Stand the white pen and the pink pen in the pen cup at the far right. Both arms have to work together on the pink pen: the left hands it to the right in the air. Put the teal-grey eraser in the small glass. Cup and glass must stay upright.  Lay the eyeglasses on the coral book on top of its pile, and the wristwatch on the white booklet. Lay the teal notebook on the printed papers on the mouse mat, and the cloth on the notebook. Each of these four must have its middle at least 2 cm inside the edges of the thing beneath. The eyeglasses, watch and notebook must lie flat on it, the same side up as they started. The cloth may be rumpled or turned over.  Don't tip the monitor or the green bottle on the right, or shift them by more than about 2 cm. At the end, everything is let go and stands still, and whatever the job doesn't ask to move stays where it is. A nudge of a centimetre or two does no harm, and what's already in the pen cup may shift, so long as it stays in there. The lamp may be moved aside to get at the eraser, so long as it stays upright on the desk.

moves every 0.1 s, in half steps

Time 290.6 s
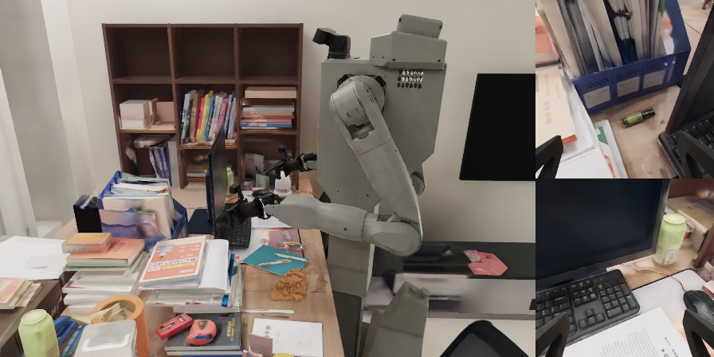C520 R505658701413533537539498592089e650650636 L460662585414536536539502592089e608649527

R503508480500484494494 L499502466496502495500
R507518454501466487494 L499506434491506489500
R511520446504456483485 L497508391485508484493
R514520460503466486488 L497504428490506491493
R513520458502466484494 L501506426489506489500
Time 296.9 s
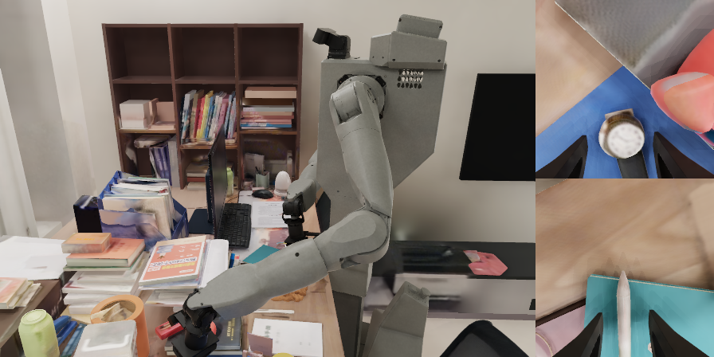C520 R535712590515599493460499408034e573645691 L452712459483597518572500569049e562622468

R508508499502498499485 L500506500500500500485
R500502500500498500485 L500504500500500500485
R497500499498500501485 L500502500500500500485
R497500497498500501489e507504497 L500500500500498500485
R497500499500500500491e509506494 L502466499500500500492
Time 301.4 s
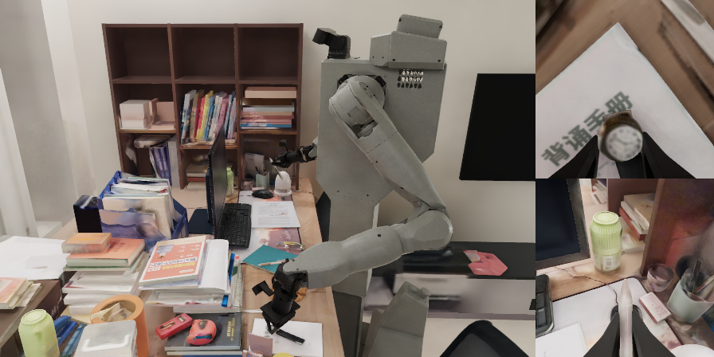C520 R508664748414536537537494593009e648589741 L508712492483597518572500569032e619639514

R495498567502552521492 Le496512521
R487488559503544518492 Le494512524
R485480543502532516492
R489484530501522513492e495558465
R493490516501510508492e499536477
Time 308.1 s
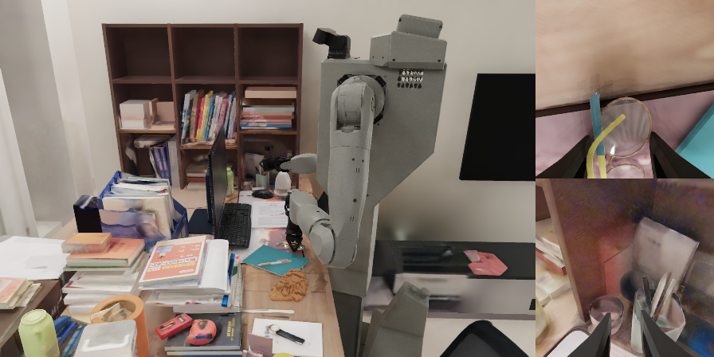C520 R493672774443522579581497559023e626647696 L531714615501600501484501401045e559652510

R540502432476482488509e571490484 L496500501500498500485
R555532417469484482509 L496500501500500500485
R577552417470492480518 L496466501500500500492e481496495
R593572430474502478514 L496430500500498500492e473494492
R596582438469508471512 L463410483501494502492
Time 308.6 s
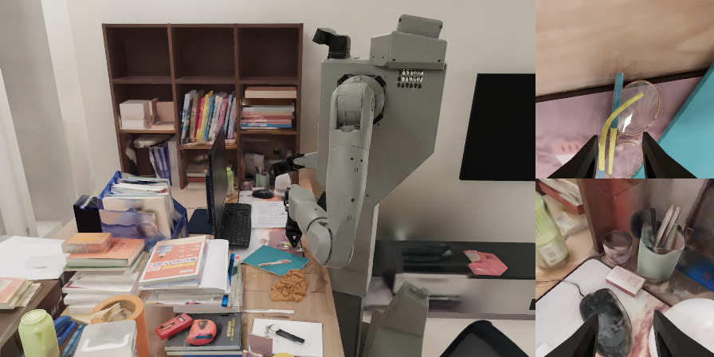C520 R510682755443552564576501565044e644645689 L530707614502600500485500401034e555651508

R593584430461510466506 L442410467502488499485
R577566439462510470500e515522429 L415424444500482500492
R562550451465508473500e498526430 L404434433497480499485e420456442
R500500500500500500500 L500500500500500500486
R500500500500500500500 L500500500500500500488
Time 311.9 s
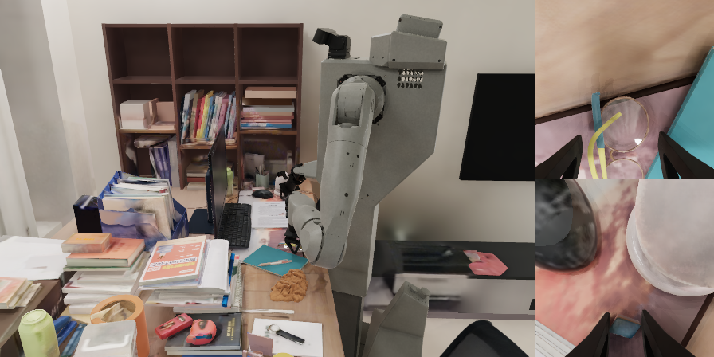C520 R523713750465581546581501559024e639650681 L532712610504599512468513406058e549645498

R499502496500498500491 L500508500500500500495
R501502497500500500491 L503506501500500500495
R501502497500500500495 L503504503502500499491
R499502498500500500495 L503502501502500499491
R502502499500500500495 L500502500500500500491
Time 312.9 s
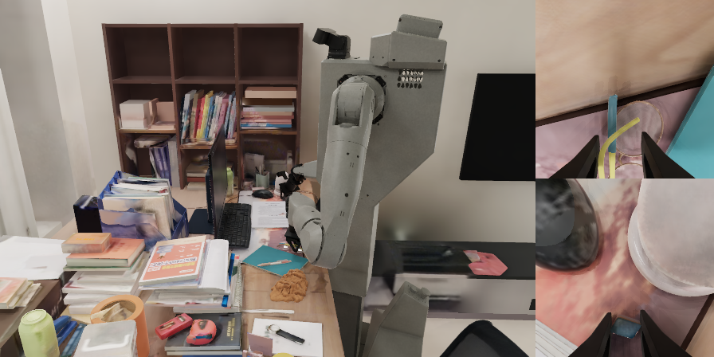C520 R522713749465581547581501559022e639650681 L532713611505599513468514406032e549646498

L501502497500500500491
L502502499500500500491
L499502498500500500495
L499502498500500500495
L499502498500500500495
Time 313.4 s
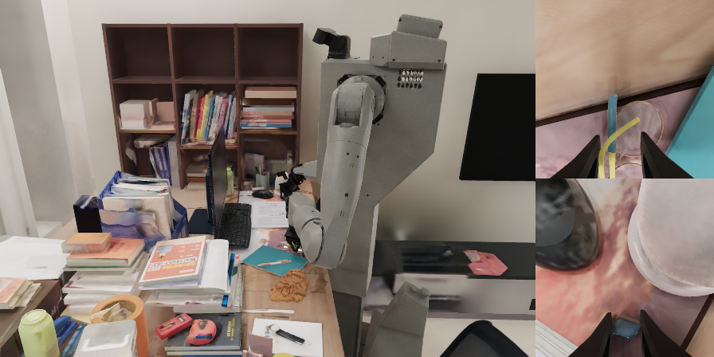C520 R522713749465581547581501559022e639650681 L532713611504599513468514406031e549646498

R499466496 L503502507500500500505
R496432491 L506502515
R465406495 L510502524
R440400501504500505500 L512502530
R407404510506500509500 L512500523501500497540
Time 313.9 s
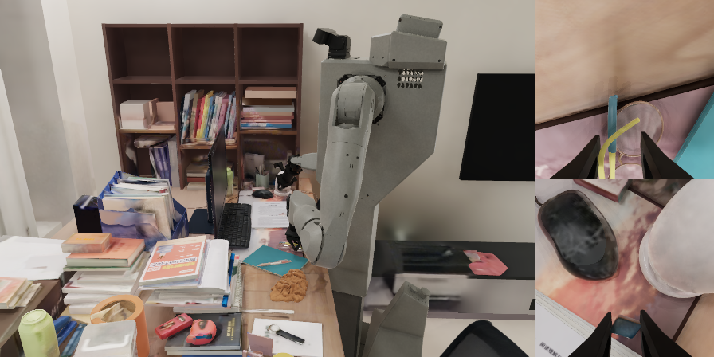C520 R519700748467582547581499559022e637651680 L533713614503599512467512406031e549647501

R389406514508500510500 L507498512501498497540
R392426533508500510500 L496492501496498500528
R402444546508500510500 L485490495493500503509
R420472573509500505500 L474490506494500502500
R430486593509500505500 L468492511496500501500
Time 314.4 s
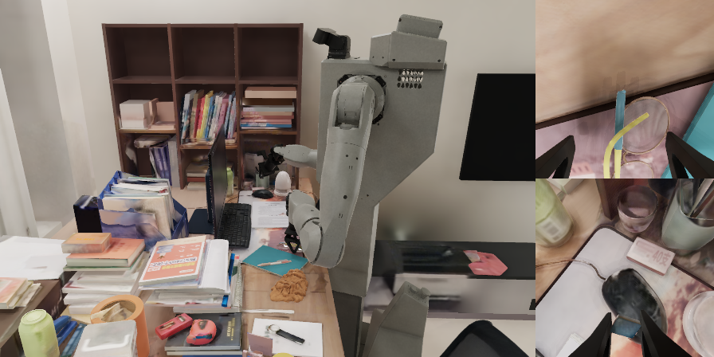C520 R494685754460576551580502560022e615653686 L532713614504600507467508406070e549648503

R441504615510502504500 L474496515
R442514625511502506500 L484500513
R447520620509502505500 L491502510
R451520613508504503500 L497502508
R457524591505504502500 L499500507
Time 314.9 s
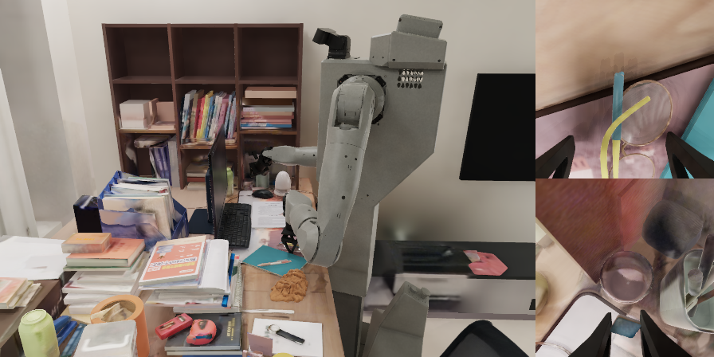C520 R479693782457571556580501560022e598646701 L529714615503600506467507406070e547649505

R459528570 L499502507
R475528545 L499504507
R486524525 L499506507
R495526515 L497508508
R495532509 L495510509
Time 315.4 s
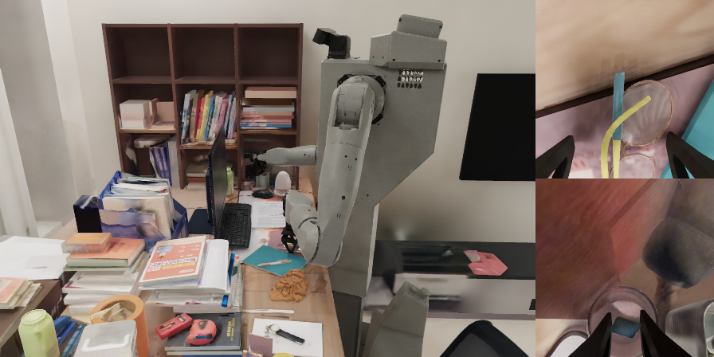C520 R474700790457570557581501559022e589642705 L529714615503600506467507406071e547649506

R498520505 L497510508
R499506503 L497510508
R497494503 L494510507
R497494503 L494508507
R499494503 L494508507
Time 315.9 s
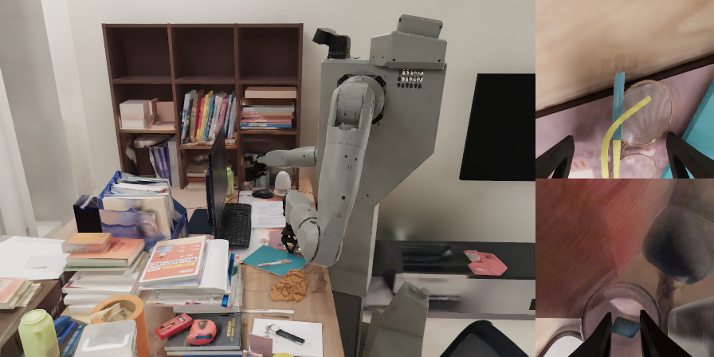C520 R474703790458571557581501559022e587642704 L529714615503600506467506406071e547649506

L494510507
L494508507
L494508507
L497510508
L496510506
L494508507
L494508507
L495508509
R501500502500500500514 L492506501503498501495
R501500504500500500511 L489504494503498501495
R503502503500500500507 L492504497504500500491
R503502501 L496504501504500500491
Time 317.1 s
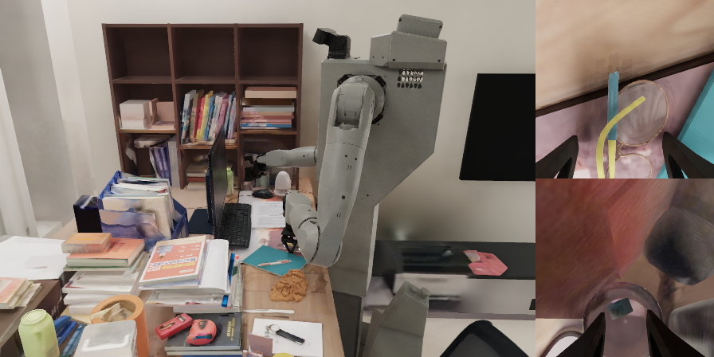C520 R473703790457570557581501559032e587642704 L529714614503600506467507406063e547648505

L495504504502500499491
L497504508504500499491
L497504508504498499491
L499504509504498499491
L498502512506498498491
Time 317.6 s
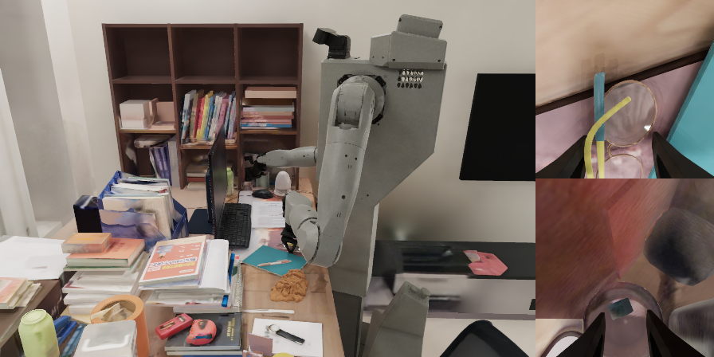C520 R473703790457570557581501559032e587642704 L528715612502600504467504406048e547648504

L499502513506500498491
L500502515507500497491
L499500513506500500491
L501500513506498500495
L501502504502500499491
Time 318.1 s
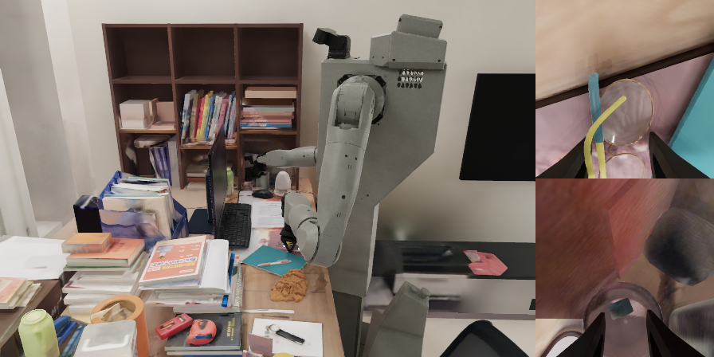C520 R473703790457570557581501559032e587642704 L527714614502600507467507406044e547648504

L501502502500500500495
L501502504502500499495
L501502504502500499495
L501502502500500500506
hold
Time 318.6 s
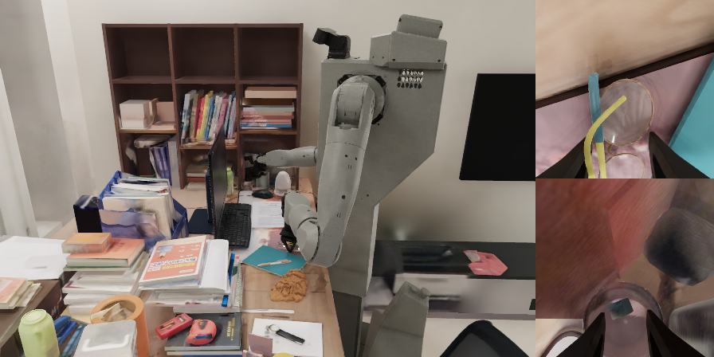C520 R473703790457570557581501559032e588643704 L527714614502600507467507406044e547648504

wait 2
R505480491 L501492502
R512460482 L501482502
R528442452 L499450503
R546440427 L497422503502498499500
R561444400 L464408485504488499500
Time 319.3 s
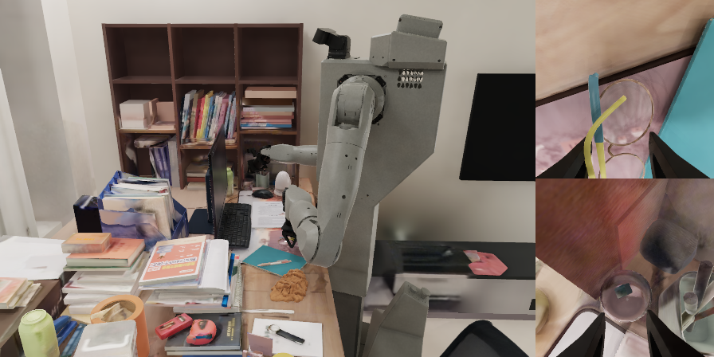C520 R479688782457569558581501558032e599646701 L528706613504600506468507405044e545647503

R565450388 L428414460502478499500
R563458384497484499500 L401424436500472500500e443454443
R559464385497472499500 L403432431497470499500e435444440
R566476402500452500500 L398430429497470499500
R572482417504438499500e661422579 L394428430498472501500
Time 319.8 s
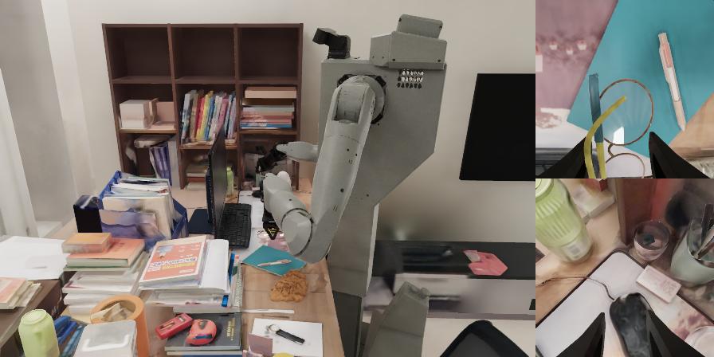C520 R491678757445569547568504574032e623647697 L505689597506600505494506400044e534636491

R580486420506428498500e666384612 L400428433498472501500
R583484406506416498500e661352627 L406430432497472499500e439426445
R585480384504404499500e655324634 L406436432499472498500e436416444
R589482378504400499500e639314631 L390432426498470501500e441414444
R584488386503410497500e613328614 L424454451497480503500
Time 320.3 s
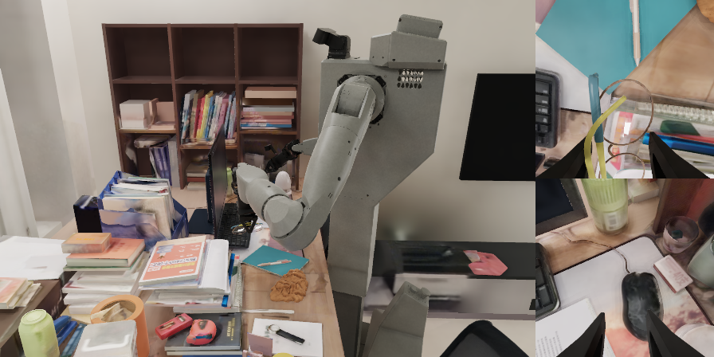C520 R500675748432567529541502591032e643632711 L485675583508600506516505401044e523622480

R586490381502408495500e596326610 L429468453497482503500
R587490379502406495500e579326604 L427476447500476496500e474446472
R578490393502418495500e557346589 L405478430500472496500e469436467
R567492410502430495500e540370572 L373472411494468502500
R552498436500452496500e523408551 L379476419496470501500
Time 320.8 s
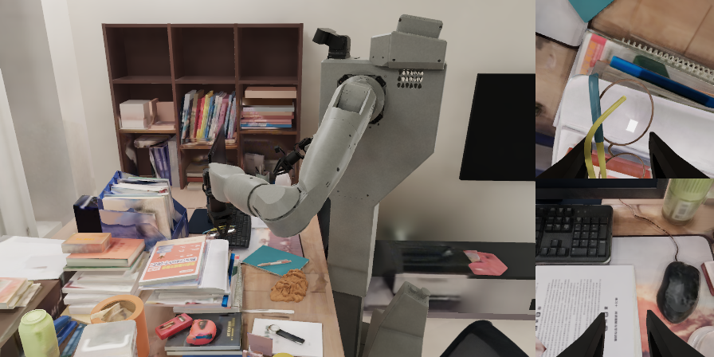C520 R512673731426567494493501600032e656608726 L459670564507600504540501408044e516609473

R531504466500474496500e511448528 L394486429499470498500
R514506492501494497500 L399490431499472496500e475472497
L396488430499472498500e471474503
L392486431498474501500
L398490440500474500500
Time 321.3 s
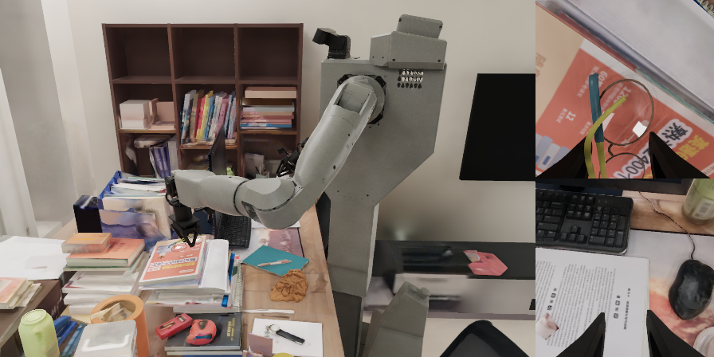C520 R515673728427568489486501599032e657602729 L433670545508600504562498422044e512605473

L443518471502486499500
L481544501e491512515
L506546515e497508508
L507532512
L496506510
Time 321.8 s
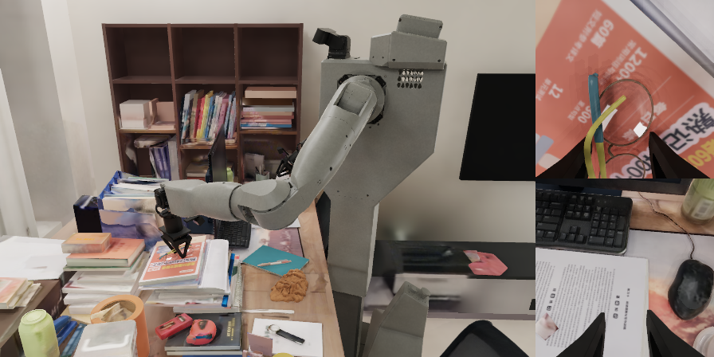C520 R515673728427568489486501599032e657602729 L429678542509600504565498424044e510606476

L497506510
L499500509
L499500509
L499500509
L499500509
L499500509
L499500509
L501500508
L501500508
L500500506
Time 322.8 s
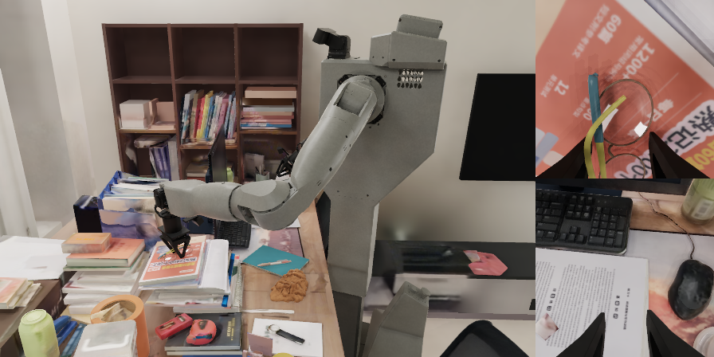C520 R515673728427568489486501599032e657602729 L428678543508600505565498424044e510607476

L502500506
L501500504
hold
L503500501500500500522
L503498501500500500522
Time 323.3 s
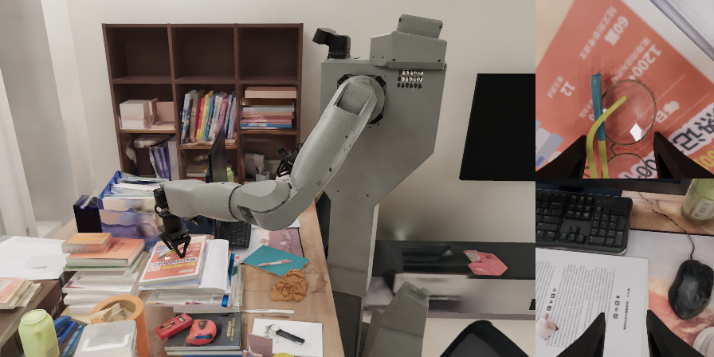C520 R515673728427568489486501599032e657602729 L427678543507600506565500424051e510607476

L503498497499500498514
L504500494
L501462497
L500426500
L527420508
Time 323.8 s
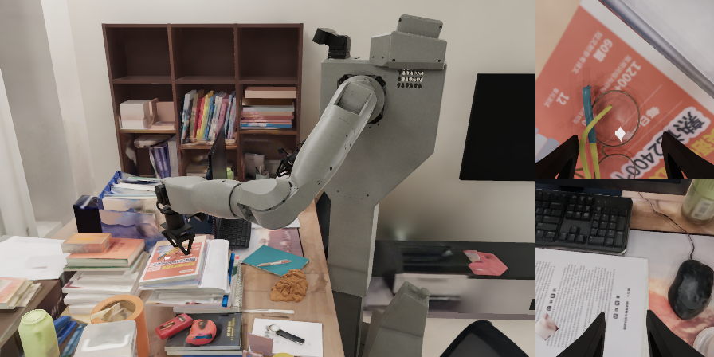C520 R515673728427568489486501599032e657602729 L431672544511599505565497424064e510604474

L549424519500498506500
L595462526e522440448
L627498531e529446449
L636512532497504497500
L629514536
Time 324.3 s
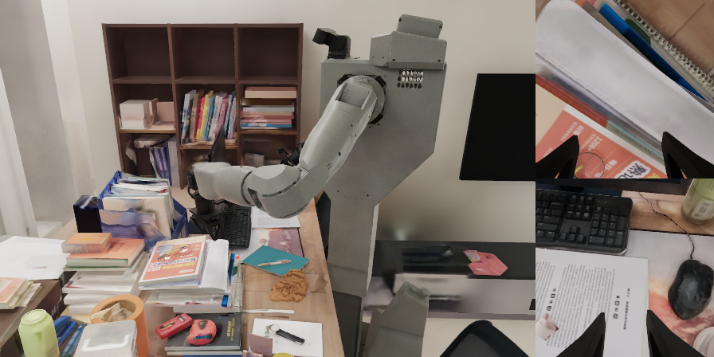C520 R515673728427568489486501599032e657602729 L456666553509599505565498424064e515595465

L613530545502512499495
L605548551503522497495
L597568558504530494489
L590578567506532493492
L586580573508534493489
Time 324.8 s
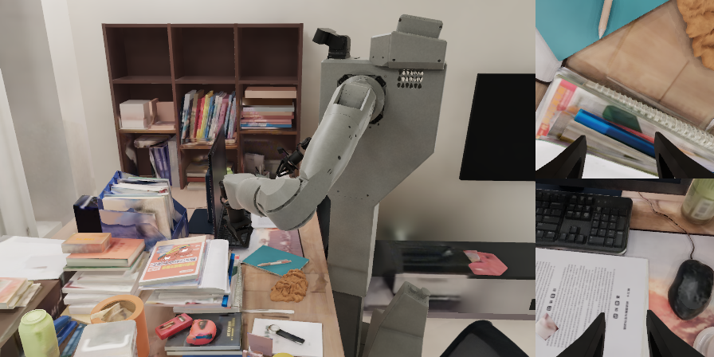C520 R515673728427568489486501599032e657602729 L480679564513599504549497413052e519602466

L585580576508534493493
L573568568509528494491
L560558558507524495494
L541540537505518496495
L523528525504512499500
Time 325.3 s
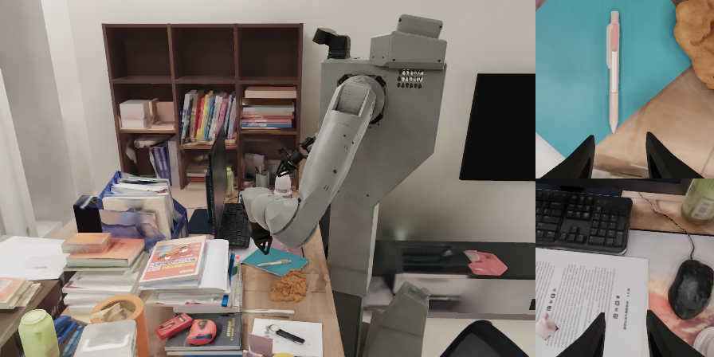C520 R515673728427568489486501599032e657602729 L501697579522597506525500403039e523618476

L503510514
L494502507
L492498501
L491498499
L491496499
L491496499
L494498500
L496498501
